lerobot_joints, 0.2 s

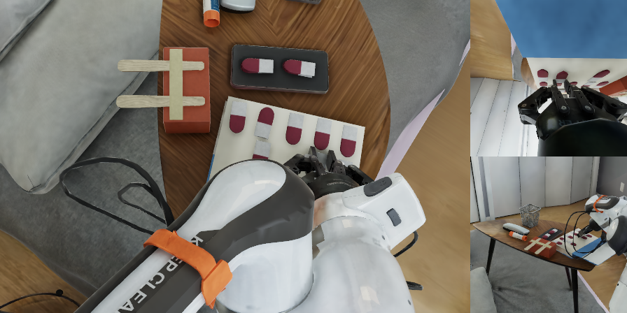R joints 90 -36 -142 -94 25 143 -72, 484 -607 9, 67 -1 -74, 8 99 6, 25. Camera 299 -480 629, 27 0 -96, 10 -99 3
{"j1.pos": 90.2, "j2.pos": -35.9, "j3.pos": -142.1, "j4.pos": -93.9, "j5.pos": 24.5, "j6.pos": 142.9, "j7.pos": -72.3, "grip.pos": 28}

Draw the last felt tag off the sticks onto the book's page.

{"j1.pos": 90.3, "j2.pos": -36.0, "j3.pos": -142.1, "j4.pos": -94.4, "j5.pos": 24.5, "j6.pos": 143.5, "j7.pos": -72.6, "grip.pos": 0}
